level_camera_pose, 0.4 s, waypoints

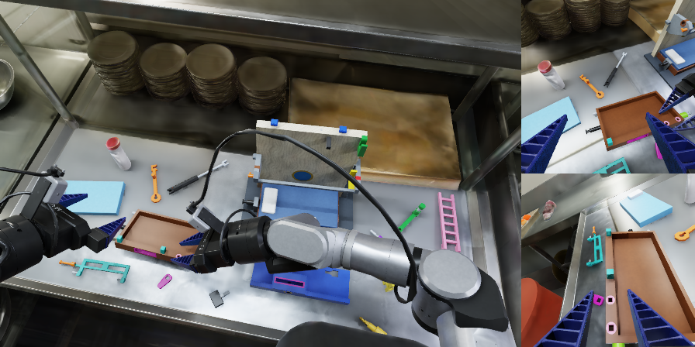R -182 780 261, -90 44 6, 23 34 91, 46. L -319 662 312, 43 58 69, 86 -2 -51, 103. Camera 851, 0 86 51, 100 0 0
R455695315410544506523534591046 L420665328543558569586498449103

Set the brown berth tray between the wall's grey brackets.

R451700314410544506523534591036
